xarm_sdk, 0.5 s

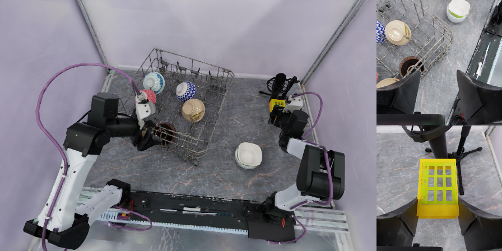R 434 -358 111, 95 -3 -32, -3 -100 1, 63. L 171 157 314, 38 -79 -48, -90 -43 0, 65. Camera -161 27 940, 51 4 -86, 9 -100 1
right.set_servo_cartesian([433.9, -357.8, 111.3, 178.4, -71.2, -0.2])
right.set_gripper_position(623)
left.set_servo_cartesian([170.9, 157.4, 314.5, 179.8, -61.1, -64.3])
left.set_gripper_position(643)

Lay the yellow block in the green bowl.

right.set_servo_cartesian([296.2, -332.1, 159.3, 182.6, -67.3, 1.0])
right.set_gripper_position(497)
left.set_servo_cartesian([171.1, 157.4, 314.7, 179.9, -61.2, -64.4])
left.set_gripper_position(651)
